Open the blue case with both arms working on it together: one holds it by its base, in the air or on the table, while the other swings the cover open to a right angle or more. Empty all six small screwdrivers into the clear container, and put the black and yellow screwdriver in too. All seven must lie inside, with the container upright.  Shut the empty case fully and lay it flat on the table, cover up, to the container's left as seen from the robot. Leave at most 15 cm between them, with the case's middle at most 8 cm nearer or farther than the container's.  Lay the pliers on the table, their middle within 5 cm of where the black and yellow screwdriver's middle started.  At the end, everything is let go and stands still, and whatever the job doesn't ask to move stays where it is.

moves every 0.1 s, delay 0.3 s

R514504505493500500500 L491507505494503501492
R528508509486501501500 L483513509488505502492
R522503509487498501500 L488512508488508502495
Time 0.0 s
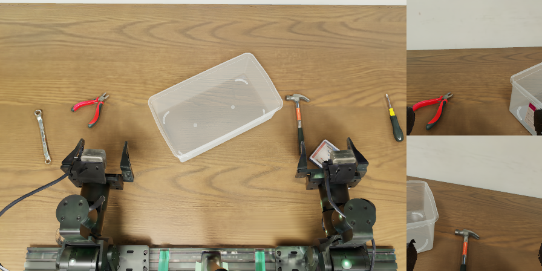C572 R567680308499511599598483503094 L444683308505514599600504495094

R515492511490492501493 L496501509491515503491
R518488513490491501493 L494491513493517504492
R516489512492493500500 L495489513495515504500
R517490513491492499495 L494492514495516505491
R522493514489493499495 L489494516494516506491
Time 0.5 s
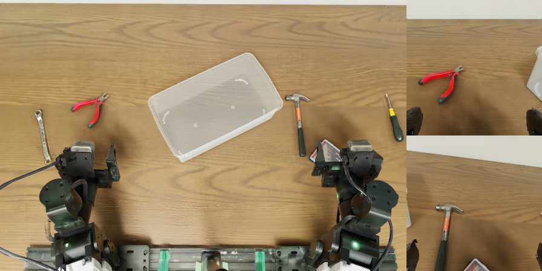C572 R578687310506531595599486498090 L436693310503533594600502496083

R522491514491494498500 L489491515496514507500
R524492515491494497500 L487494515495514507492
R529494515489495498500 L483496516494514507492
R527489515492496497500 L483493517496512507495
R530493516491496496492 L482495517496512508491
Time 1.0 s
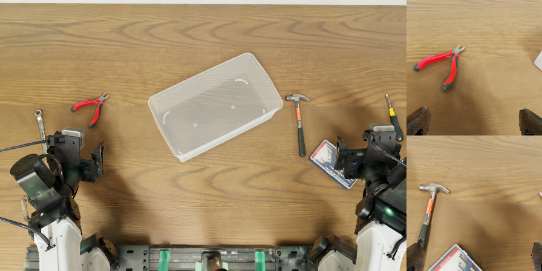C572 R590690314501554584600492503083 L429699314515553583599498483069

R534494516488497496492 L479498518493513507491
R531494515491498496500 L480497516495511507500
R535496515490498496500 L477498518495511508491
R539498514486499496500 L475501518493511508492
R536498514489499496500 L476500517494509507500
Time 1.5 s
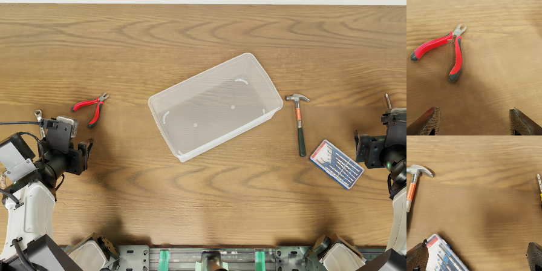C572 R601693318497570571600497507076 L423704317524568570596495472055

R538498515489499495492 L482496512499506507500
R541500514486500496492 L488492509503504506500
R537500513488500496500 L491492507503503505500
R538501512488500495500 L492492507503502503500
R536501511487500496500 L493492507503501503500
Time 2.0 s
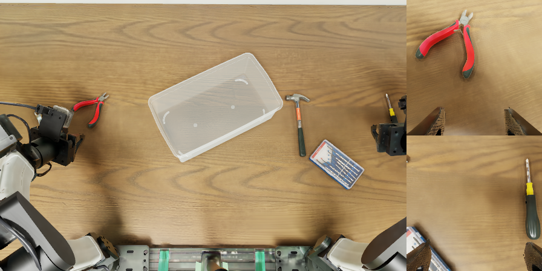C572 R613695322494583555600501509070 L417707321528576559593495463047

R538502513488500496500 L493492506503501502500
R528501508492500496500 L495493505502501502500
R524500506494500496492 L497495504
R522499506494500497492 L500498502
R523500508494500497500
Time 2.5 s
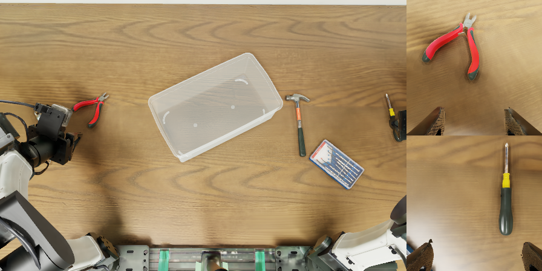C572 R625698326494592538600503509068 L416706322527576560592498461047

R520501506494500497500
R518501505495500498500
R516500505496500498500
R516500505497500498500
R516501505496500498500
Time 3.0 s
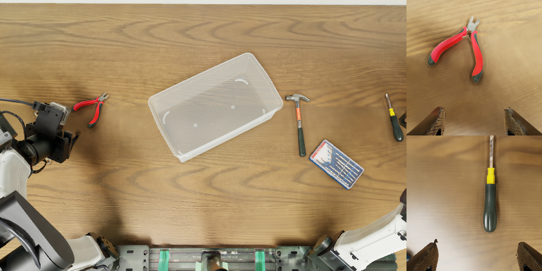C572 R630699327495595530600503509061 L415705323526575560592499461047

R514500504497500498500
R512500503
R508499502
R507499502
R507499502
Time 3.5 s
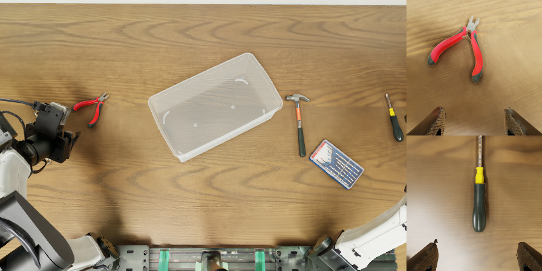C572 R634699329495597525600503509061 L415705323526575560592499461047

R506499502
R505500502
R503500501
hold
hold
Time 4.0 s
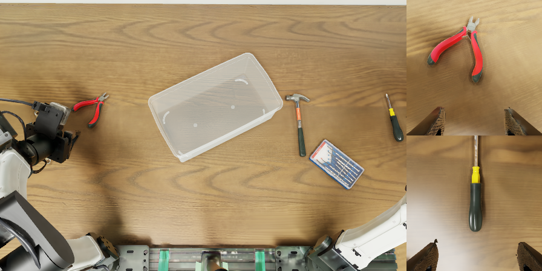C572 R636699329496597524600502509061 L415705323526575560592499461047

hold
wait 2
R498515504500501500495 L505510510
R496529508500502500495 L510519520
R492534506 L513522519
R487542501496503504494 L516527516497499498500
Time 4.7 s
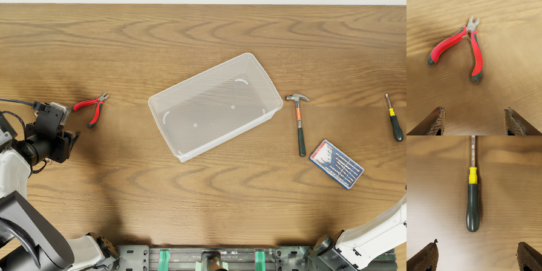C572 R636699329497597524600501509061 L415705323526575560592499461047

R486541504497503503494 L514529514497499499500
R486539505497503503500 L515531511495499498500
R486529501497503504500 L512524503495498498500
R488525500497503503500 L510520503496498499495
R490522501498502502500 L508518504497498500495
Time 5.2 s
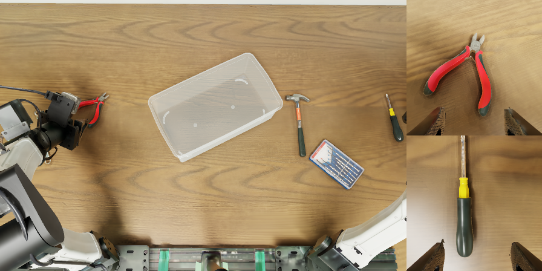C572 R638710333499597526600499508051 L418712334527573563591502459047

R489523501498502502500 L509520503497499500500
R488523499497501503500 L507518502497499500500
R488518498497502503500 L506513499
R489516499498502503500 L506511499
R490515499 L505510501
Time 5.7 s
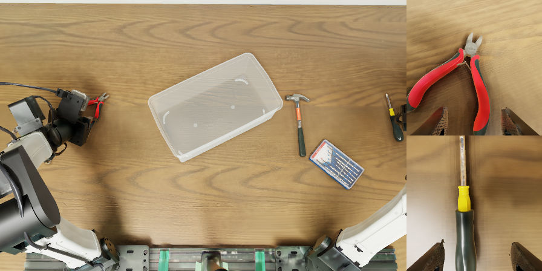C572 R637717335499597525600499506051 L421719337527574561591500459043

R489517499498501502500 L506512502
R488516498498501503500 L505511501
R488516498498501503500 L504509501
R489515499498501502500 L504507502
R489513498498501502500 L503506501
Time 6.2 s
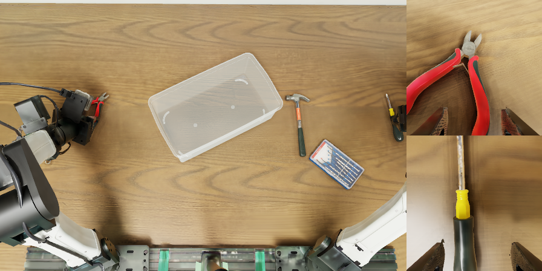C572 R637720335499597525600499506051 L422721338528574561591499460043

R488512497498501503500 L503505501
R489510497498501503500 L502503500
R489510497498501503500 L502503500
R489509497498501502500 L502503500
R489509498 L502503500
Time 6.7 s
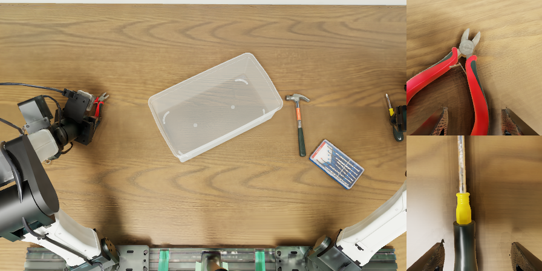C572 R637722336499597525600499506051 L422723339528575560592498460043

R491507498 L502503499
R495503499 L502503498
R499501499 L501503498
L501503497
L501503497
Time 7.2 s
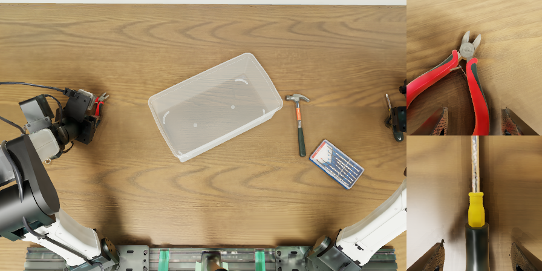C572 R634724335497597524600501506051 L423723339527575561592499460043

L501502498
L501502498
L501502498
L501501498
hold
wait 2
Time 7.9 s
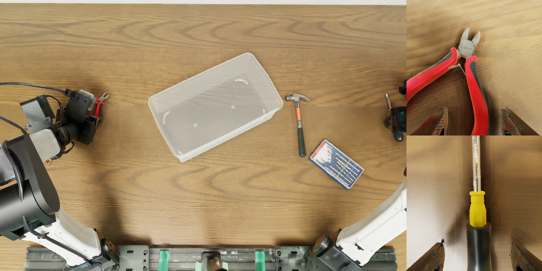C572 R634725335497597523600501505051 L423724339527575560592499460043

hold
R500500500500500500460 L500499500500500500460
R500500500500500500460 L500499500500500500460
R500500500500500500471 L500499501500500500482
R500500500500500500484 L500499501500500500489
R500500500500500500485 L500499501500500500489
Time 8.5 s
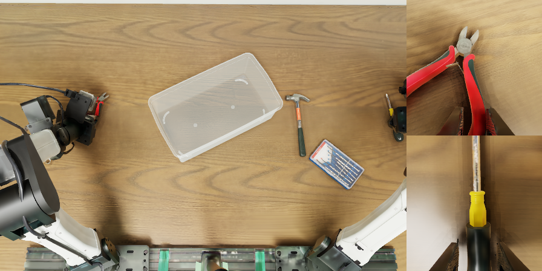C572 R634725335497597523600501505023 L423724339527576560592499460016

R500500500500500500485 L500499501500500500489
hold
R497495500 L501493500
R495490501 L501488500
R489479501501502501490 L503477500499499498490
R483467502501504501490 L503465502498497496490
R477456504502507500490 L501461506497495494490
R476448507505510499490 L498457514499494493490
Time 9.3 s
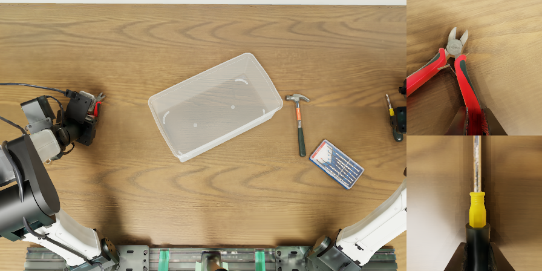C572 R634725335497597523600502505016 L424724337528577558592497460012

R475446507505512499490 L497458516499493492490
R483459504504510499490 L498466514501495494490
R480466502503510499490 L500466513501495494490
R474469500502511500490 L502464511500494492490
R467465500502512500490 L502460512499493490490
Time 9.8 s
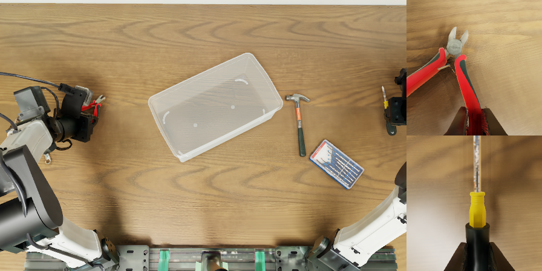C572 R624713336497597523600504498016 L426717335532582548593482468012

R476467503504510500490 L501464514502495493490
R476469502504511499490 L503464514502495492490
R471473500503512500490 L505464510499494491490
R463473499502512501490 L506461510498493489490
R460472501503513501490 L507460512498493489490
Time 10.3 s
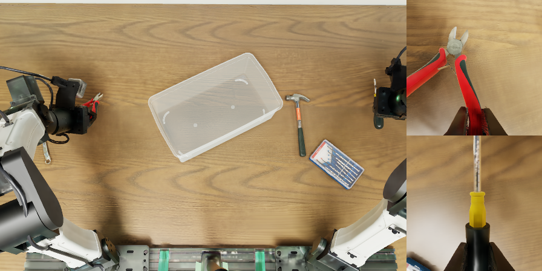C572 R612705337498597524599505489016 L426711334537583542593469479012

R461473501504514500490 L509461512498493488490
R463476499503515500490 L510464511497493488490
R463478499503515500490 L511466510496492487490
R463479499503515500490 L512468509495492486490
R465479498503515501490 L512471509495492486490
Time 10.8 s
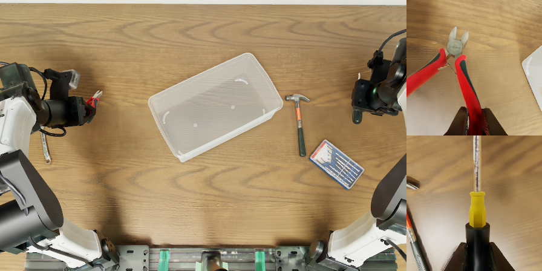C572 R596699338499597524597506478016 L429701334544583535589456493012

R465479498503515501490 L513473508494492486490
R465479499503516500490 L514474507493492486490
R466479499504515500490 L514474508494493486490
R465477501505515500490 L515474508494492486490
R466474503506516500490 L516474508493492485490
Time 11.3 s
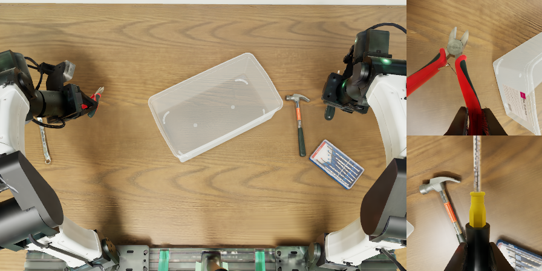C572 R579695339501597523594507466016 L433693334552580530582443508012

R467473505506515500490 L517474507493492485490
R466470509508516500490 L517475507493492485490
R465470510508516500490 L518475507493491485490
R466474509507515501490 L517475507493491486490
R466478509506516501490 L518475506492491485490
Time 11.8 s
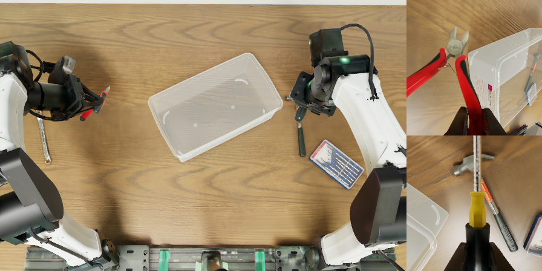C572 R561693337503598521589507455016 L439686333562575525571434525012

R466482509504516501490 L519475506492491484490
R466484509504515500490 L519477506492492485490
R465484510505515500490 L520477505492491484490
R464484510505515501490 L521476505491491484490
R466485509505515501490 L520476504491491484490
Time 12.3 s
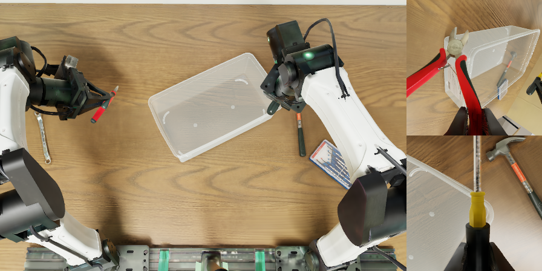C572 R544687338506597524582509444016 L445680333570568521557429541012

R465491510505515501490 L522475504491491484490
R464496510505515501490 L522474504491490483490
R468498510504514500490 L521475503492491484490
R471506510504514500490 L522474500491491484490
R474512512505514501490 L524473499491491483490
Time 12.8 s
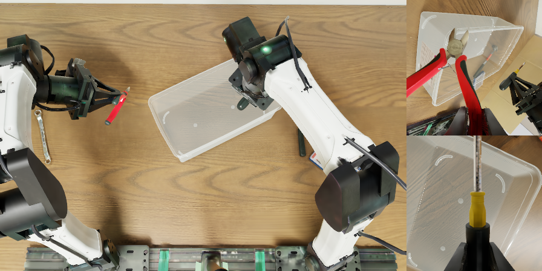C572 R528686340508597524574510434016 L452676333578560519540429557012

R478514511505513501490 L523474497491491484490
R482520512505513501490 L523473496490491483490
R485524513505513501490 L523472496489491483490
R490524512505512500490 L522473495490491483490
R496531509503511499490 L523473494489491483490
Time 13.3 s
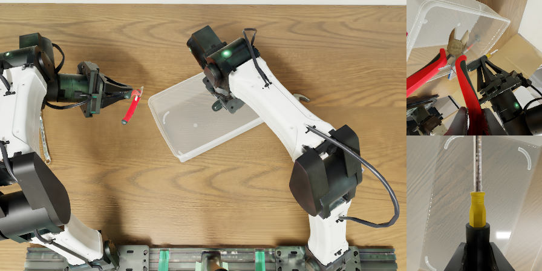C572 R515694341510597523565511425016 L460671333584550520523433571012

R500536506502510499490 L523473493487491482490
R503537504501510498490 L522474492486492482490
R505534503500507497490 L516478492488495485490
R505527503501505497490 L509482492491497489490
R505522504501503497490 L505486494496499493490
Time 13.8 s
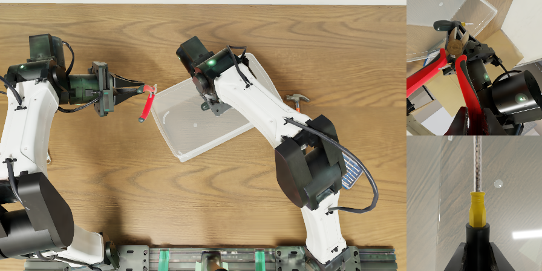C572 R510706345510596526555516418016 L468667334588539526505438579012

R505518503501502497490 L503487495499500495490
R505513503501501497490 L503487495502500496490
R506511502501501497490 L503487495502501496490
R506510503501501497490 L503488495502501497490
R506511503501501497490 L502493497
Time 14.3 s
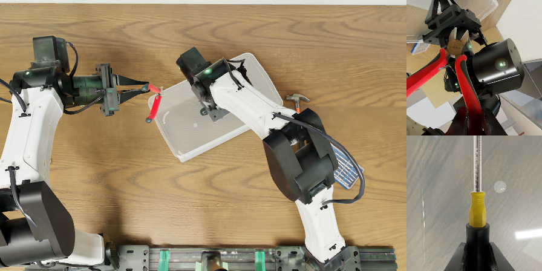C572 R510716345511596525551516416016 L470665333590535526496447585012

R506511503501501497490 L501496499
R506511503501501497490
R506510503501501497490
R507507503500501497490
R507505502500501497490
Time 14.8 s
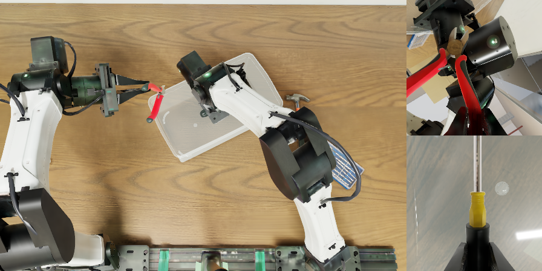C572 R510719346511596525551516416016 L471662332591532526495446584012

R506503503501501497490
R506502503501501497490
R506502503501501497490
R506502503501501497490
R505502502
R504501502
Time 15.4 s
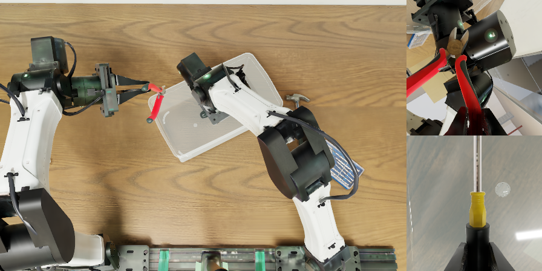C572 R510721346511596525551516416016 L471662332591532526495446584012

R502500501
hold
hold
hold
hold
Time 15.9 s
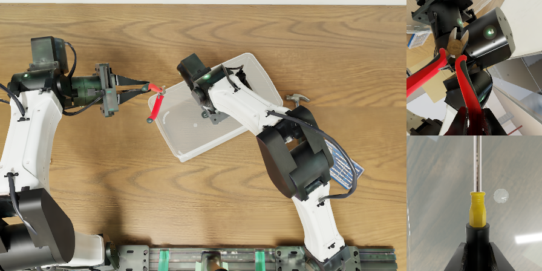C572 R511722346514596526552515416016 L471662332591532526495446584012

R500500500500500500519
R500500500500500500519
R500500500500500500515
hold
hold
hold
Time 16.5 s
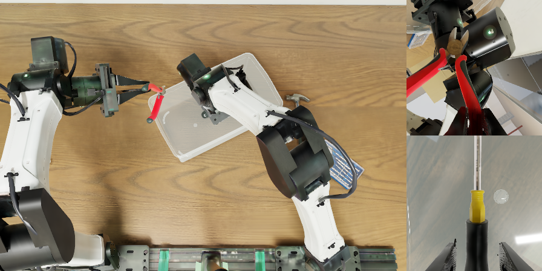C572 R511722346514596526552515416033 L471662332591532526495446584012

R500495499
R500489499
R500475499
R498461500
R492441503509499510500
R488426504516499518500
R486417495519498522500
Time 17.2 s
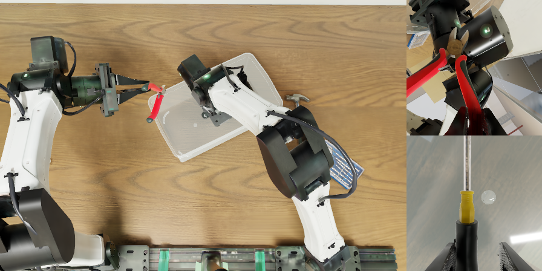C572 R513721344517596522552510415033 L471661332591532526495446584012

R483418486518497523500
R480431475516496523505
R474440466515495523505
R470448459514495523500
R468451456514496523500
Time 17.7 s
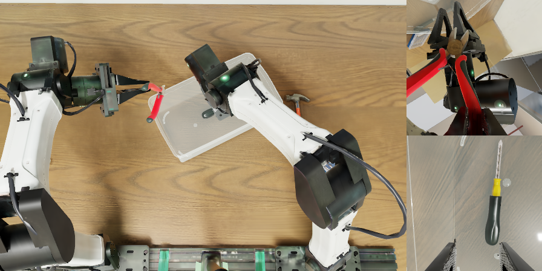C572 R510698344499591541548537420035 L471661332591532526495446584012

R470458457513497521500
R474464459511497520500
R481471467510499516500
R483471469510500515500
R483471470510500515500
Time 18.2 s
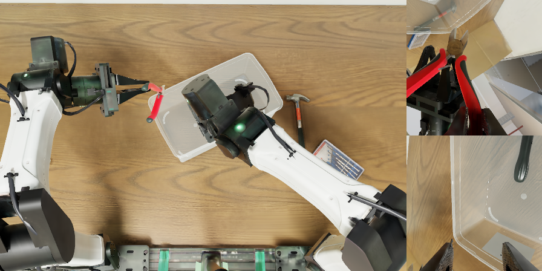C572 R497681329472576558540564435038 L471662332591532526495446584012

R485471471510500515500
R492476480508501511500
R495478484507501509500
R495480486506501509500
R494479484506500509500
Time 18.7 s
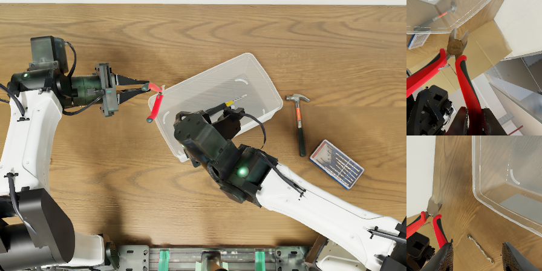C572 R488674317458562566529578445038 L471662332591532526495446584012

R495480486505500508500
R497481488505500507500
R498482490505500507500
R498483490504500507500
R498483490504499506500
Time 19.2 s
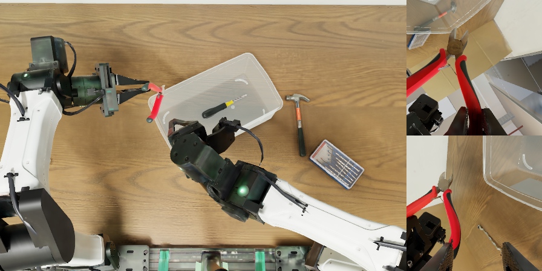C572 R484671312454555570523584450038 L471662332591532526495446584012

R498483490504499506500
R499484491504499506500
R501485493503499505500
R502487495502500504500
R502487495501500504500
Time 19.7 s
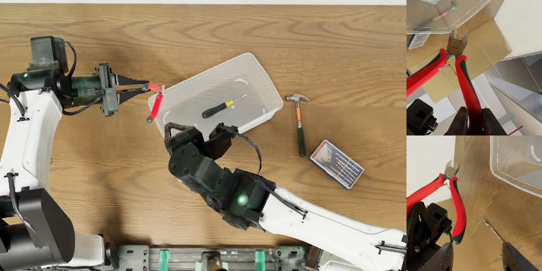C572 R482669309451550572520586454038 L471662332591532526495446584012

R501487495501499504500
R501487495501499504500
R501489496501499503500
R501495497
R500499499
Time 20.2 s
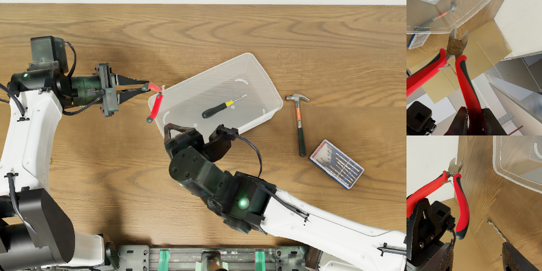C572 R482667309451548573517587455038 L471662332591532526495446584012

hold
hold
R495506512500498500500
R491509522501498501500
R488515527500497500500
R491519519499496496500
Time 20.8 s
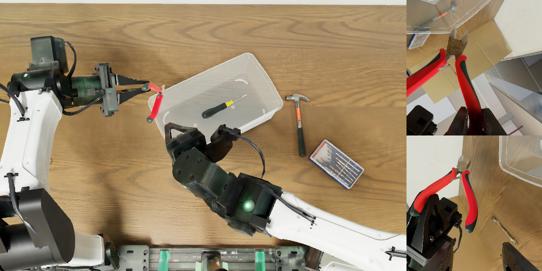C572 R482665308449546573515588456038 L471662332591532526495446584012

R489516515500496497500
R488509514501496498500
R488512515500497497500
R489510515500497497500
R490502512
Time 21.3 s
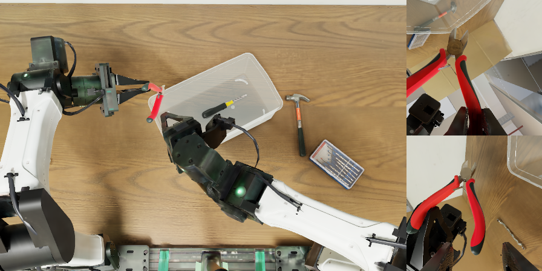C572 R480667315447543573512589456038 L471662332591532526495446584012

R490497512
R489495513
R488497514
R490497513
R490496512
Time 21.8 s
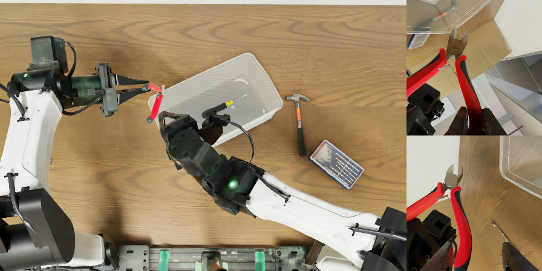C572 R478673318447546571515588455038 L471662332591532526495446584012

R490495512
R490495511
R492495510
R493495509
R493494509
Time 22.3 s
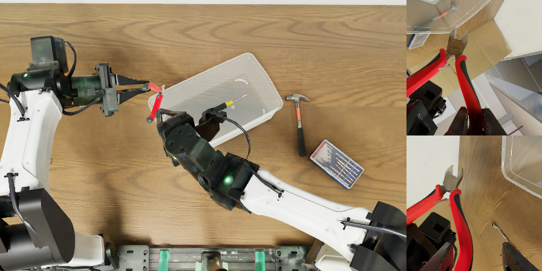C572 R477674319447546571516588455038 L471662332591532526495446584012

R493494509
R494494509
R496496507
R497497503
R498499501
hold
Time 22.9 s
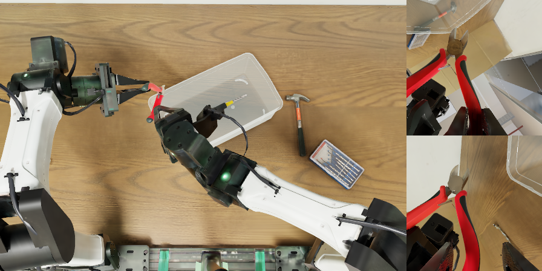C572 R475673321447545571515588456038 L471662332591532526495446584012

hold
hold
R500500501500501501462
R500500501500501501462
R500500500500501500487
